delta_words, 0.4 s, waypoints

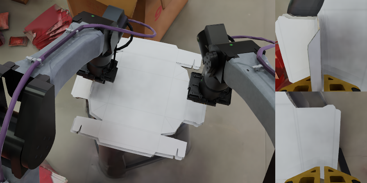R 173 650 216, 0 100 0, 97 0 -24, 0. L -121 663 286, -22 98 3, 95 22 -24, 4. Camera 700, 0 94 34, 100 0 0

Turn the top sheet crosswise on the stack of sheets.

R right 1 down 7 near 2 tipnear 1 L left 39 up 14 away 10 tipaway 0 close 4
